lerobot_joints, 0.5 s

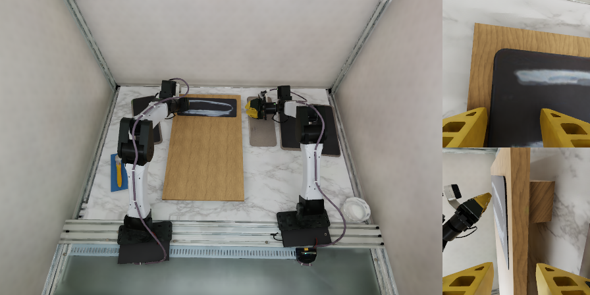R joints 0 144 100 -10 -73 35, 529 -155 50, 20 95 -24, -3 -24 -97, 33. L joints -12 130 98 -16 4 -13, 572 163 63, 63 -22 -75, -9 -97 21, 40. Camera -195 44 979, 49 -5 -87, -8 -100 1
{"right_j1.pos": 0.1, "right_j2.pos": 143.9, "right_j3.pos": 99.7, "right_j4.pos": -10.3, "right_j5.pos": -73.0, "right_j6.pos": 35.1, "right_grip.pos": 35, "left_j1.pos": -11.9, "left_j2.pos": 129.9, "left_j3.pos": 97.5, "left_j4.pos": -16.5, "left_j5.pos": 3.9, "left_j6.pos": -13.2, "left_grip.pos": 43}

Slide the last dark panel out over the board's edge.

{"right_j1.pos": 0.1, "right_j2.pos": 143.9, "right_j3.pos": 99.7, "right_j4.pos": -10.3, "right_j5.pos": -73.0, "right_j6.pos": 35.1, "right_grip.pos": 34, "left_j1.pos": -16.9, "left_j2.pos": 133.4, "left_j3.pos": 101.2, "left_j4.pos": -21.5, "left_j5.pos": 2.2, "left_j6.pos": -16.9, "left_grip.pos": 43}
